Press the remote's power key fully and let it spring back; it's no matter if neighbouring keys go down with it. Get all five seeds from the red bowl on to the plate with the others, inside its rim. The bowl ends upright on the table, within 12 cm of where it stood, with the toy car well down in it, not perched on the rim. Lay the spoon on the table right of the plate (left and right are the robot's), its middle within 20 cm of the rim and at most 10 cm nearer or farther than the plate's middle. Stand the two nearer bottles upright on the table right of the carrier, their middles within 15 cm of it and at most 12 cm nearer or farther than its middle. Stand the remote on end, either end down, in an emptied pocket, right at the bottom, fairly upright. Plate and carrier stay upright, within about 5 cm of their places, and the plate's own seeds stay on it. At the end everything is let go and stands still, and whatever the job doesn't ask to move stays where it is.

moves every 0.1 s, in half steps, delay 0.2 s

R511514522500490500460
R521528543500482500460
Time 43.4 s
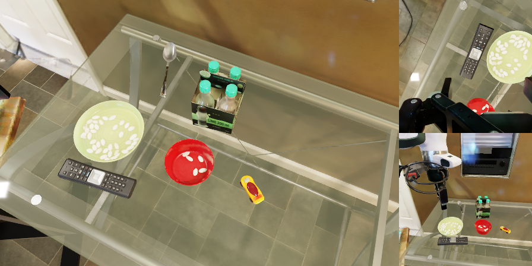C563 R426581294498600500492500600088e309494286

R533544564500472500460
R543552577502468499461
R546556582502466499471
R537542562502474499481
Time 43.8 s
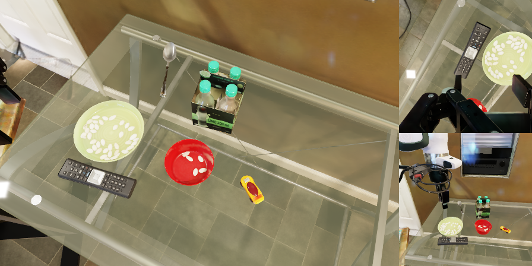C563 R428585299498600499484501599060e312493286

R540540563503474501491
R543536568504470500500
R551538577504468500500
R543530565504474500500
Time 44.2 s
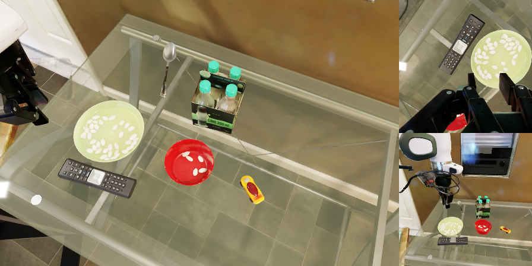C563 R432593308498600498471501596036e320491286

R545534568504474500500
R547536572504470500500
R553540580504468500500
R544532567504474500500
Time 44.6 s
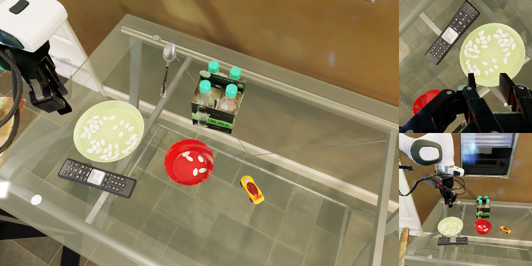C563 R437598317498600498458501591036e329490288

R546534570504474500500
R549536571503470498500
R553540580503468498500
R544532567502474499500
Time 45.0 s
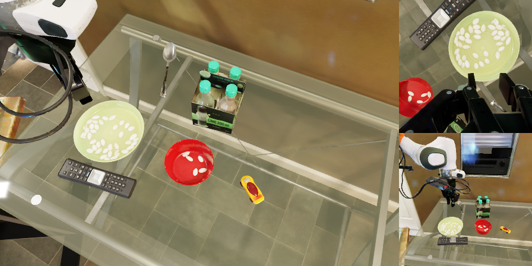C563 R441604326498600499446500584036e339490290

R547536567502472499500
R552538567502470499500
R556544574501466497500
R549534562501472497500
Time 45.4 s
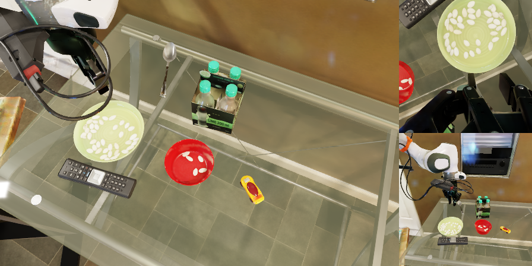C563 R445610336498600500435499576036e348491293

R551538565499472498500
R553538569501470497500
R557542576501466497500
R550534564501472497500
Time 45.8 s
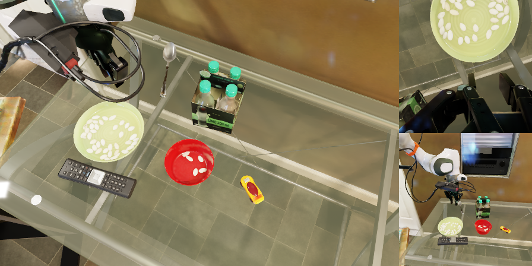C563 R450617345498600500426499567036e358494297

R551538565501472497500
R553540569501470497500
R558544577501466497500
R549536566501472497500
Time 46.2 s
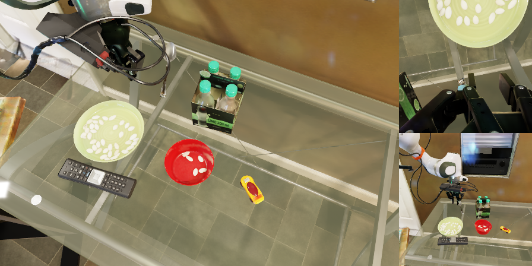C563 R454622352498600499418499558036e366497300

R551538570501472497500
R555540572502470496500
R559544579502466496500
R551536565502474496500
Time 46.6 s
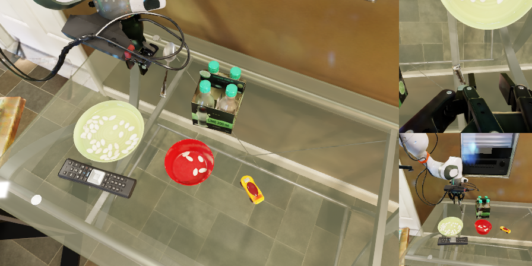C563 R459629362498600499410499544036e375502304

R550540568502472499500
R552540567501472497500
R551540570501470497500
R548538565501472497500
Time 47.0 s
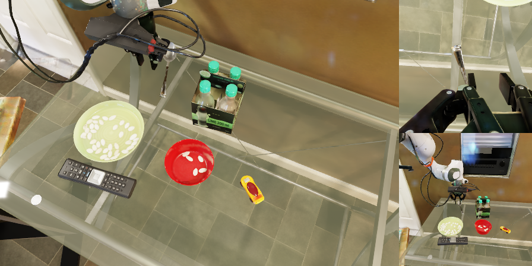C563 R464635371498600499405499532036e383509309

R538526547502480499500
R533524536502482499500
R530520526501484497500
R525518522499484498500
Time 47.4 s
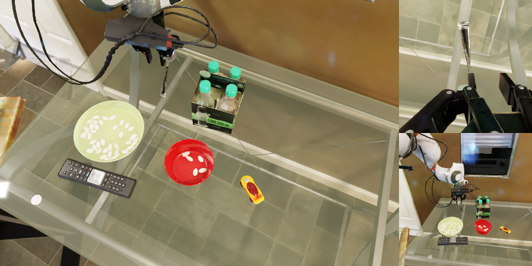C563 R468641379499600500402499521036e389515313

R522516522499486498500
R519514521501486497500
R519514521501488497500
R520512518501488497500
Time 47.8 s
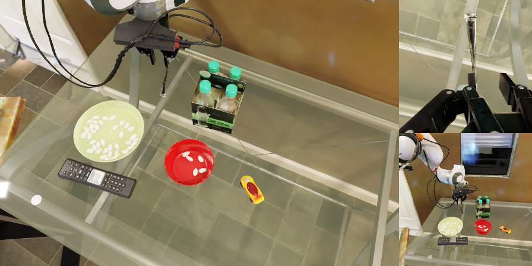C563 R469645381499600500401499515036e392519314

R521512520501488497500
R520510518501490497500
R518504515501492497500
R517500513501494497500
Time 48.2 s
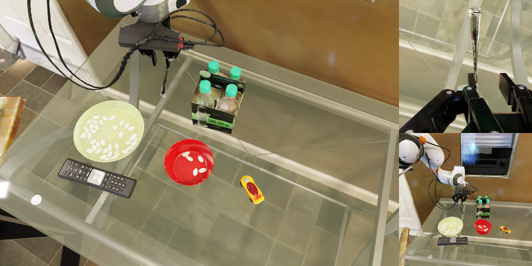C563 R470647382498600500401498511036e393521315

R516496511501494497500
R513494511
R512494509
R510496508
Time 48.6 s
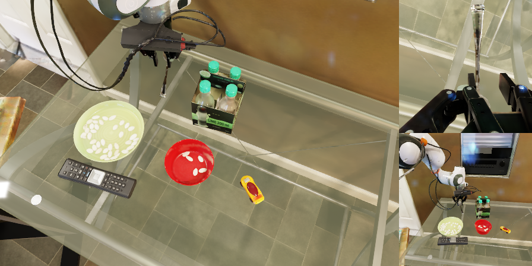C563 R471648383498600500400498509036e394522315

R508498505
hold
hold
hold
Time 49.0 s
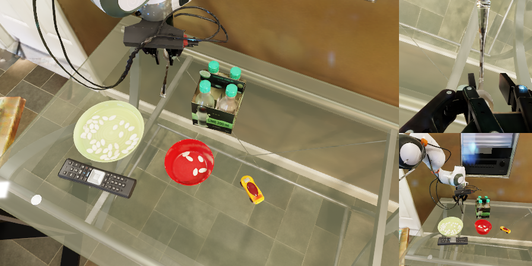C563 R472647384500600500400500508036e394522316

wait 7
R496516498
R495532499500502500500
R495544499
R497550499
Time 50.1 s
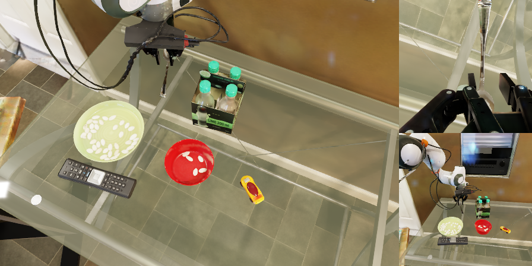C563 R472648384499600500400499507036e395523316

R503546501
R508540505502504496500
R512528504501504495500
R515520505503504493500
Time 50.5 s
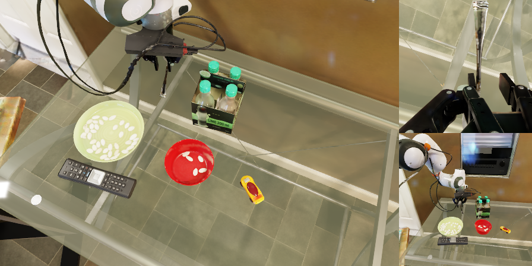C563 R470654383497600499400497507036e396525316

R515512505503504493500
R515508505503506493500
R512506504503506493500
R512506504503504493500
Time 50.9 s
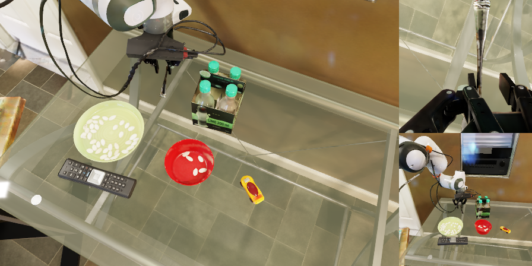C563 R470656383497600499400497506036e397527317

R512506504503504493464
R508506502501504495464
R503506501501504497467
R500504500499502498477
